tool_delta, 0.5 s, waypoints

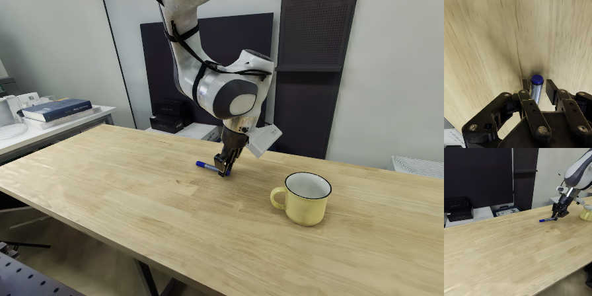R -14 373 556, -26 95 17, -56 -1 -83, 33. Camera 392, -3 47 88, 100 6 0

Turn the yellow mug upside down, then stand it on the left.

R496502474500501500509
